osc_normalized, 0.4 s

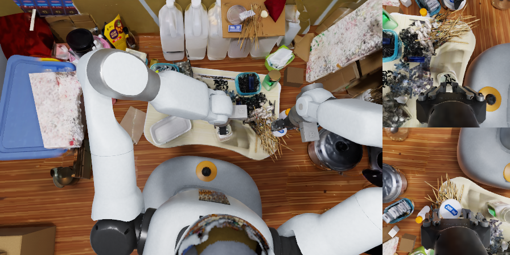R 382 -263 168, 0 0 -100, -25 97 0, 56. L 367 -53 124, 3 -21 -98, -99 -13 -1, 15. Camera 112 54 1128, 23 3 -97, 13 -99 0

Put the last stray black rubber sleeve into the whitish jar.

[0.000, 0.000, 0.000, 0.000, 0.000, 0.000, 0.70, 0.002, -0.010, -0.049, 0.000, 0.000, 0.000, 0.77]
